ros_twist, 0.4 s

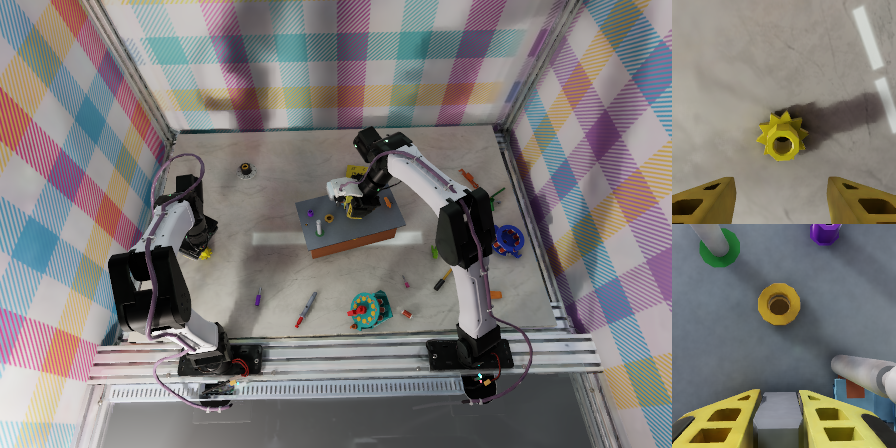R 354 -22 124, -13 47 -87, 97 26 -1, 18. L 289 383 74, 12 23 -97, 91 -40 2, 45. Camera -162 21 959, 49 -1 -87, -2 -100 -1

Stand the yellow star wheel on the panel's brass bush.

right_twist: {linear: {x: 0.006, y: 0.002, z: -0.001}, angular: {x: 0.00, y: 0.00, z: 0.00}}
right_gripper: {position: 0.000}
left_twist: {linear: {x: 0.000, y: 0.000, z: 0.000}, angular: {x: 0.00, y: 0.00, z: 0.00}}
left_gripper: {position: 0.046}
